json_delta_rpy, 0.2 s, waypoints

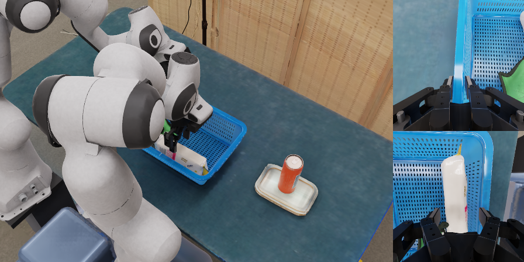R 347 -102 141, -11 1 -99, -99 -5 11, 62. L 540 37 111, 6 -48 -88, -100 -10 -1, 19. Camera -243 -624 1204, 49 38 -79, 61 -79 0

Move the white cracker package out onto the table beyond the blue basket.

{"right": {"position": {"x": 19.9, "y": -1.7, "z": 3.7}, "rotation": {"roll": 0.1, "pitch": 0.1, "yaw": 0.9}, "grip": 0.80}, "left": {"position": {"x": 8.2, "y": 2.6, "z": 0.0}, "rotation": {"roll": -0.4, "pitch": 0.3, "yaw": 2.1}, "grip": 0.00}}
